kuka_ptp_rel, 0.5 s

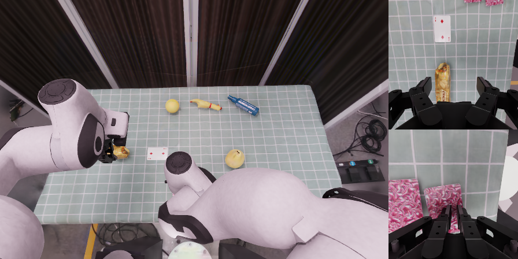R joints 15 17 27 -149 -6 157 87, 278 48 22, -14 -1 -99, -98 -10 14, 10. L joints 23 -22 -20 -152 -10 131 51, 393 276 219, 0 0 -100, -100 -9 0, 70. Camera 189 -4 894, 39 4 -92, 9 -100 0

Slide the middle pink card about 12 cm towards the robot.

R: PTP_REL {A1 0.81, A2 -1.93, A3 1.96, A4 -3.45, A5 2.25, A6 1.85, A7 0.74}
R: GRIP(10.4)
L: PTP_REL {A1 -0.06, A2 0.01, A3 0.03, A4 0.01, A5 0.04, A6 0.00, A7 -0.06}
